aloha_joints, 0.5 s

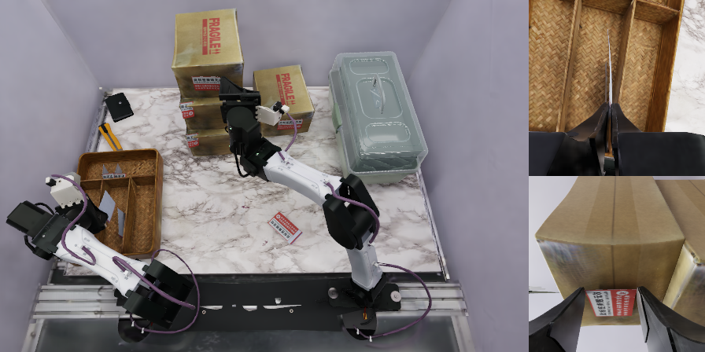R joints 50 117 95 24 46 88, 467 96 318, 100 7 1, 1 -1 -100, 52. L joints 65 49 46 -57 40 33, 156 425 156, 74 8 -67, 28 -94 20, 0. Camera -133 -19 982, 46 1 -89, 4 -100 1
[1.133, 0.852, 0.799, -0.997, 0.706, 0.571, 0.00, 0.871, 2.039, 1.663, 0.417, 0.799, 1.529, 0.63]

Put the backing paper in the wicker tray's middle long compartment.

[1.142, 0.827, 0.620, -0.833, 0.705, 0.575, 0.00, 0.870, 2.039, 1.663, 0.417, 0.799, 1.529, 0.56]
